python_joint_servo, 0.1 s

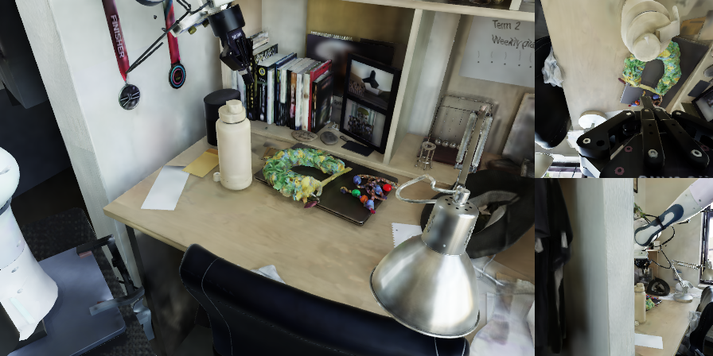R joints 31 4 -16 -111 -22 120 82, 602 88 331, 19 -30 -93, 85 53 0, 0. Camera 124 -683 683, 46 67 -58, 82 -57 0
arm.servo_j([0.548, 0.075, -0.286, -1.938, -0.392, 2.096, 1.438])
arm.gripper.move(0.000)

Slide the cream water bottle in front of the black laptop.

arm.servo_j([0.588, -0.013, -0.248, -2.007, -0.436, 2.035, 1.530])
